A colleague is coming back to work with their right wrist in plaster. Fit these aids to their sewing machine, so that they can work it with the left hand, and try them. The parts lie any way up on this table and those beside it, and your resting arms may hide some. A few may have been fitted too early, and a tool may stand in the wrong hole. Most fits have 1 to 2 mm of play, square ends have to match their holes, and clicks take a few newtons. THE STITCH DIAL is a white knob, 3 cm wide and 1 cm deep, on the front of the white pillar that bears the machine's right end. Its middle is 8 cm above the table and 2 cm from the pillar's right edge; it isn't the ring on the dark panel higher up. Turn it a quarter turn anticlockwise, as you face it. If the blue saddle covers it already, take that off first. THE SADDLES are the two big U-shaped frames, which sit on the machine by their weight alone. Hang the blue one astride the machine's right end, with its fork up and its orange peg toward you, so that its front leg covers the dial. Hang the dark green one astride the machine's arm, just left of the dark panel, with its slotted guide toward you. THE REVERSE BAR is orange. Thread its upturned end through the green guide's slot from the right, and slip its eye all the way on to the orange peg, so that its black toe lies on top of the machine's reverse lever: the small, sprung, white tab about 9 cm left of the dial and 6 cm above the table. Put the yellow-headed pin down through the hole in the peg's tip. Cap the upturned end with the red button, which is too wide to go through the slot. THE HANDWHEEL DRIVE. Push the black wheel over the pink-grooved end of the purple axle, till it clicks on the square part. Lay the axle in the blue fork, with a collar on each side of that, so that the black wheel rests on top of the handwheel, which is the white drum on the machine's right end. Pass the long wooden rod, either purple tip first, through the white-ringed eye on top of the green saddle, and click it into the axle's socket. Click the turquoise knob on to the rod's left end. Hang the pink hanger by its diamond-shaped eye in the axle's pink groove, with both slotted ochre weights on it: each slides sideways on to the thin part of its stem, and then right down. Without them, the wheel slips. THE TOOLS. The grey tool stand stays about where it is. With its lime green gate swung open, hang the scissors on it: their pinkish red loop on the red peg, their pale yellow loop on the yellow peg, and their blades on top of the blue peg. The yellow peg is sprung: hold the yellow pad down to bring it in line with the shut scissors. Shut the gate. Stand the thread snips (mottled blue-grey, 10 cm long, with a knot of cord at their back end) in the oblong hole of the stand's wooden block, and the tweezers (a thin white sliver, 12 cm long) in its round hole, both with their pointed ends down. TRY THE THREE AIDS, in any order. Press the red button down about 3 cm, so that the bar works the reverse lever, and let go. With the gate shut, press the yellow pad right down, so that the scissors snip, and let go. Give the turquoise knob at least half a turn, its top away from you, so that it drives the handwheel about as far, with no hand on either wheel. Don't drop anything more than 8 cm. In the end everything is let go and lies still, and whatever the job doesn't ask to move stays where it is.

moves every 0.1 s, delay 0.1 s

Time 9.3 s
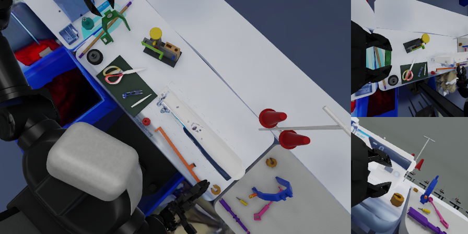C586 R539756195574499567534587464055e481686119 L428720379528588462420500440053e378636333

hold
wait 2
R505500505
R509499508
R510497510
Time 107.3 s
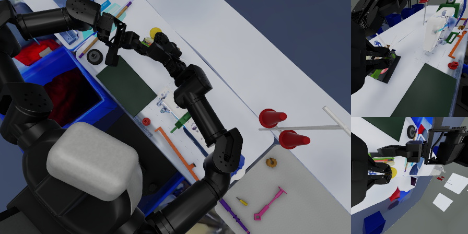C586 R479722358462547580568456559000e532666229 L473745341556582485421558521000e364662324

hold
R500507500
R500514500
R500522499
R498522498
R499522497
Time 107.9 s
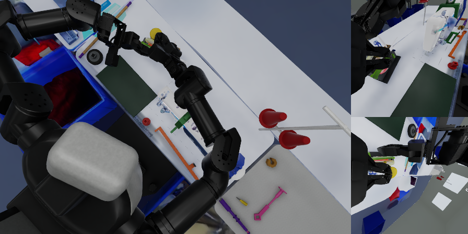C586 R479725359462545580568455558000e531668229 L473745341556582485421558521000e364662324

R499520497
R499515497
R499510497
R499508497
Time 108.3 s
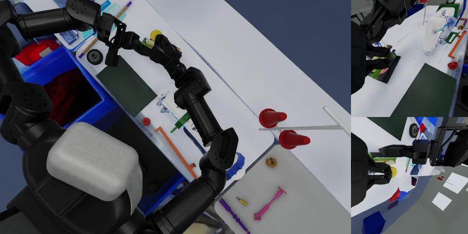C586 R479728359462545581568455558000e530670229 L473745341556582485421558521000e364662324

R499508497
R499507497
R499505498
R500503498
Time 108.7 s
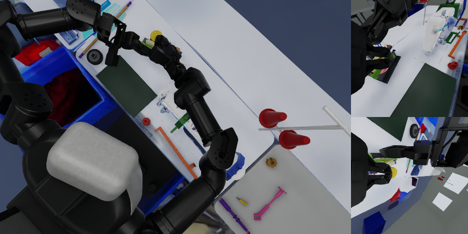C586 R479730358462546580568456558000e530670229 L473745341556582485421558521000e363662324

R500503499
R499503499
R500503499
R500503499
R500502499
R500502499
R500503499
R500503499
R500502499
R500495499 L489502502498498502514
R500488499 L478504503495495504509
R500481500 L462507508492490507519
R501476501 L452509510490488509514
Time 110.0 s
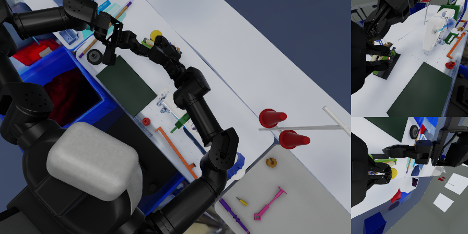C586 R479728358462547579568456559000e531669229 L467745341554582483419556514009e361660324

R501469502 L445512512490487510525
R501464502 L444512511489486510519
R503464493501499500514 L443512510489486510527
R507469482501499500506 L443511511489486510519
